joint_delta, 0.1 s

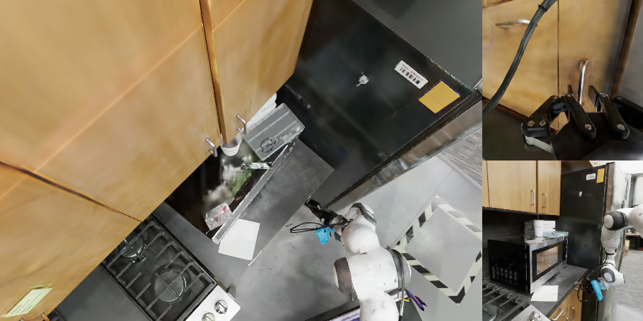R joints -5 44 -14 -128 135 117 -76, 588 -80 -94, 81 37 -45, 41 19 89, 36. Camera 437 300 1589, 26 -10 -96, -37 -93 0

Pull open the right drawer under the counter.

R498503501503500500501500
